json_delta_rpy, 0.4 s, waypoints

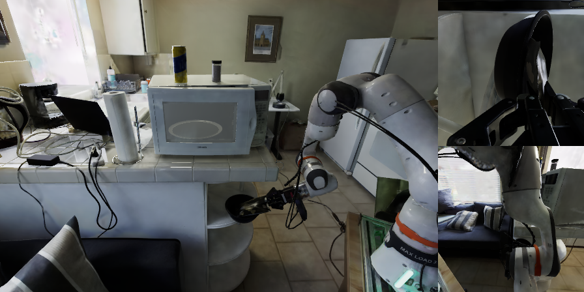R 489 -178 77, 80 41 -44, 37 24 90, 12. Camera 269 659 767, 45 -79 -42, -86 -51 2

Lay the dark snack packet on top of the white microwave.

{"arm": {"position": {"x": -98.4, "y": -50.5, "z": 133.6}, "rotation": {"roll": -2.0, "pitch": 8.1, "yaw": -1.9}, "grip": 0.00}}
